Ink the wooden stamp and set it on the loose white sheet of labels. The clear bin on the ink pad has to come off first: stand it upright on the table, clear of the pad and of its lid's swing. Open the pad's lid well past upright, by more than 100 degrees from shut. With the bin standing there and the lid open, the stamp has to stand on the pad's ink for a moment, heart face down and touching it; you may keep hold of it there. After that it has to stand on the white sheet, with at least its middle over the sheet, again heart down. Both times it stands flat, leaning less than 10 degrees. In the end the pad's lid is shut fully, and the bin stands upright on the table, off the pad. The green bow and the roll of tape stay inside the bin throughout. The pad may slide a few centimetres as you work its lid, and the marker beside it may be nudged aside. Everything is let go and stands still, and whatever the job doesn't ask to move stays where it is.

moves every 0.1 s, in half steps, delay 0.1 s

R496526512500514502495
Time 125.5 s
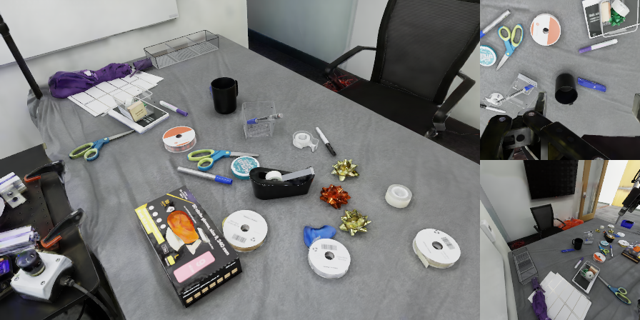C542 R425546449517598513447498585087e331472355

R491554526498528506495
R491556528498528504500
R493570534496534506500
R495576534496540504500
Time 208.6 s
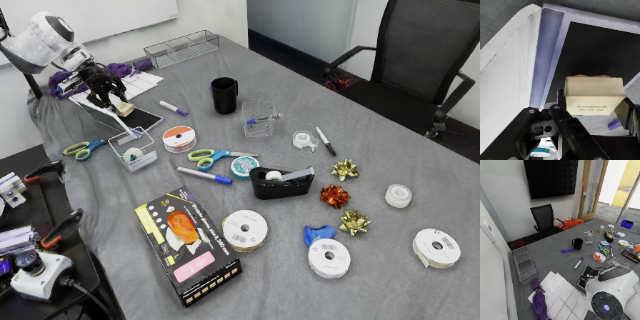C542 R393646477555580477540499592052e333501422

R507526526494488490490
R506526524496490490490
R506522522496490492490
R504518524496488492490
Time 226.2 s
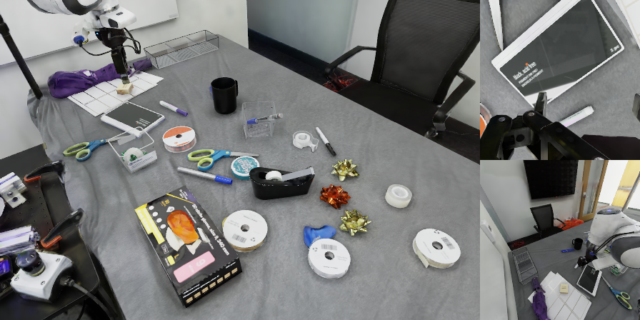C542 R400621485500600500473500596087e358485400

hold
hold
hold
hold
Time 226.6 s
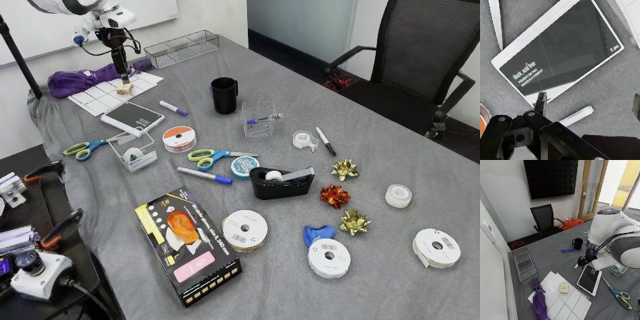C542 R400621485500600500473500596087e358485400

hold
hold
hold
hold
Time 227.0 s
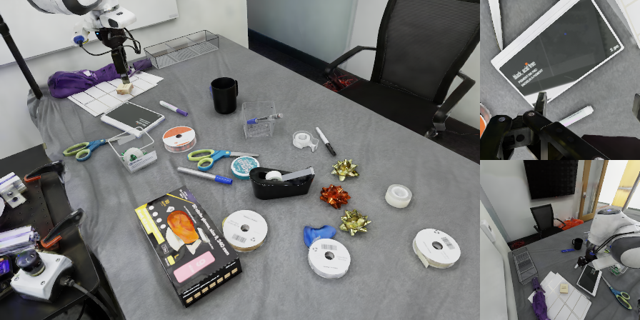C542 R400621485500600500473500596087e358485400

done
